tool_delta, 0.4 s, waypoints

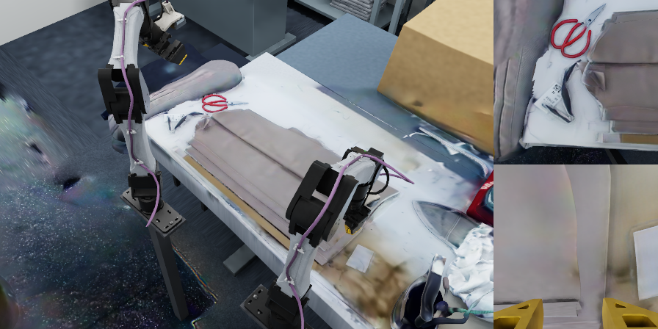R 260 1018 671, -3 100 -3, 66 -1 -75, 29. L -227 771 1104, 35 87 36, 73 -1 -68, 93. Camera 1083, 0 75 66, 100 0 0

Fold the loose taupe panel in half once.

R509497542500503500499
